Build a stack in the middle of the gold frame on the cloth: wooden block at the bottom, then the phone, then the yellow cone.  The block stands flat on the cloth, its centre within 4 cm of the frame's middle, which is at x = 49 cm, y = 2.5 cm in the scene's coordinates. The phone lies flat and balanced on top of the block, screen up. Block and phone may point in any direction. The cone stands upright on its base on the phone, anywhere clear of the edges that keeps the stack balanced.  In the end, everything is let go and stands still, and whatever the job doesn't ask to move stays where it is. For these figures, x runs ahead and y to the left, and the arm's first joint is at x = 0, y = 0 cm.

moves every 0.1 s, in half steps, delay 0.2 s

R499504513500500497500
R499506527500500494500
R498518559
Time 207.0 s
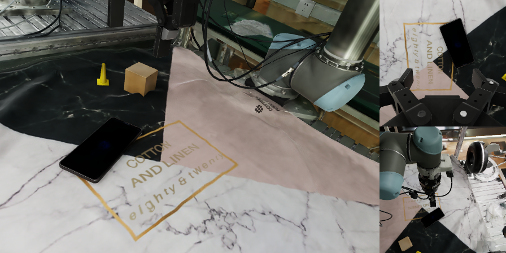C537 R491538336498600500575502434087

R497524581500498497500
R494538612500494500500
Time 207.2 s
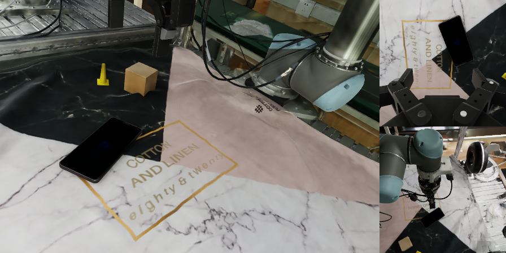C537 R491540340500600500575500434087

R492544623500488500500
R493554633499484501500
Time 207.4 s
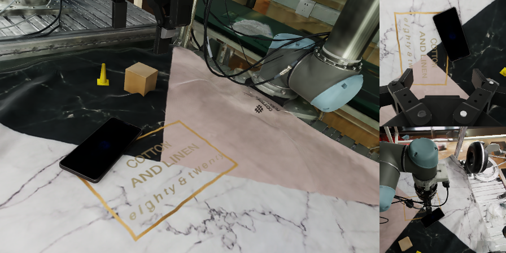C537 R490544352500600500576500435087

R493556630499482501500
R493562627500480500500
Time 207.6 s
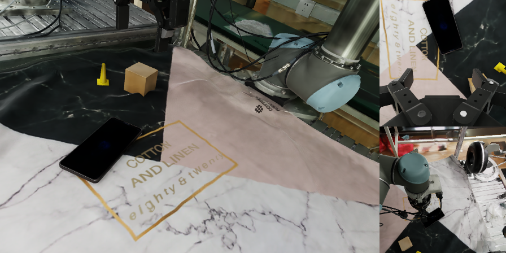C537 R490548361500600500579500438087

R492564626500478500500
R492570623500478500500
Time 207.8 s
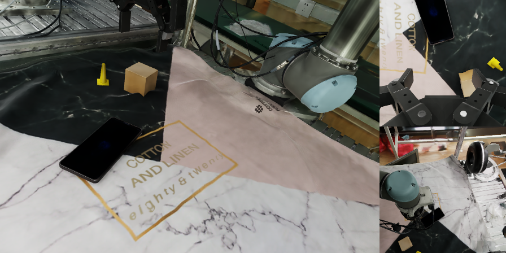C537 R489553373500600500582500443087

R494574620499478501500
R496574599500482500500
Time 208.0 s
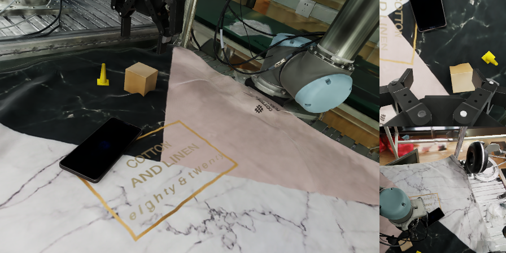C537 R488560384500600500586500449087

R495572582500484500500
R496556550500492500500
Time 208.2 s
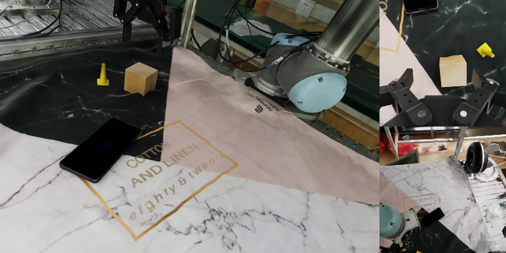C537 R488567394500600500589500455087

R498544528
R499520507
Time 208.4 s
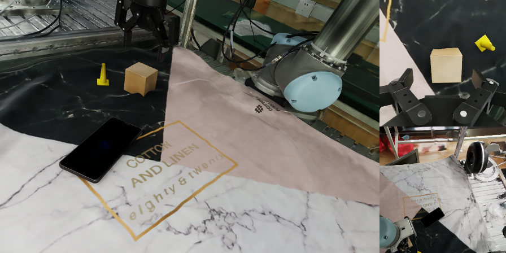C537 R488573400500600500591500458087

R500510503
hold
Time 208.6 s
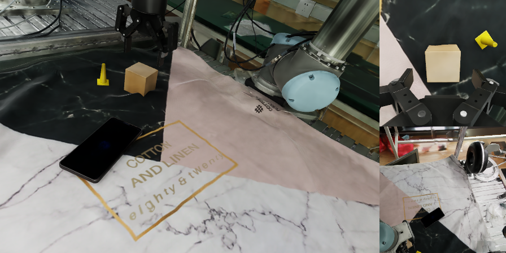C537 R487575401500600500591500458087

hold
hold
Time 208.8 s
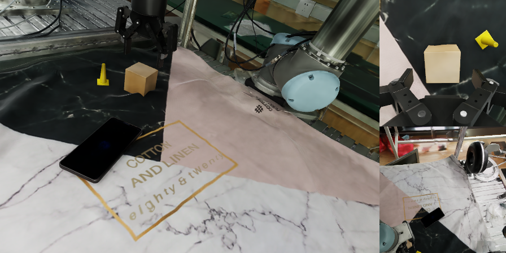C537 R488576401500600500591500458087

hold
R500512500
R500524500
R500544500
R500554500
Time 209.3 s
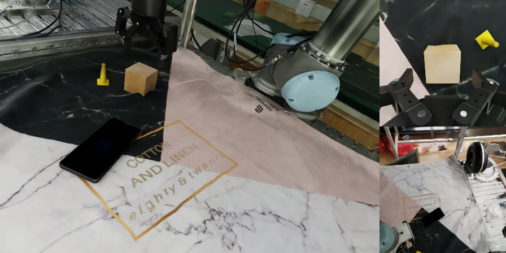C537 R487578401500600500591500458087

R500550500
R500536500
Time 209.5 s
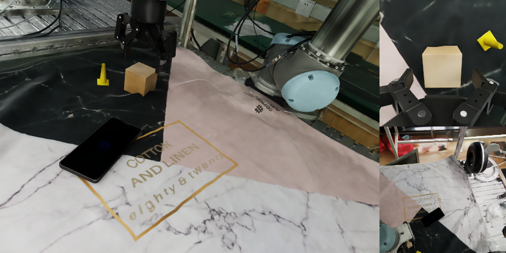C537 R487582401500600500591500458087

R500522500
R501516499
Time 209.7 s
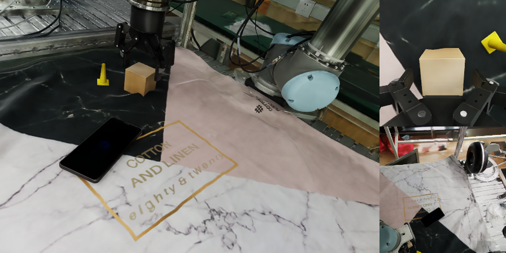C537 R487586401500600500591500458087

R500506500500500500460
R500502500500500500460
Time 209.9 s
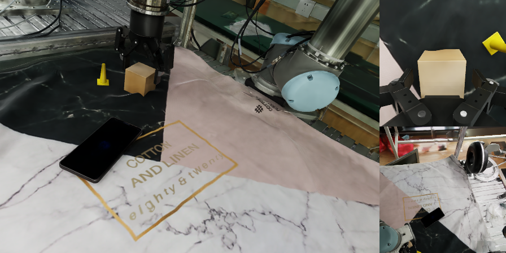C537 R487587401500600500591500458087

R500498500500500500460
R500496500500500500460
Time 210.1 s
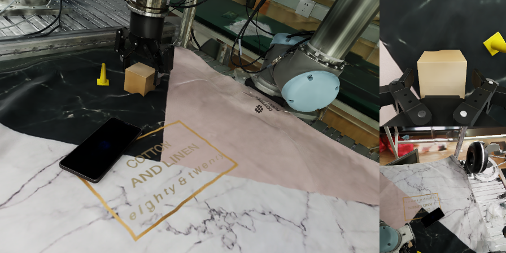C537 R487587401500600500591500458070

R500496500500500500460
R500496500500500500460
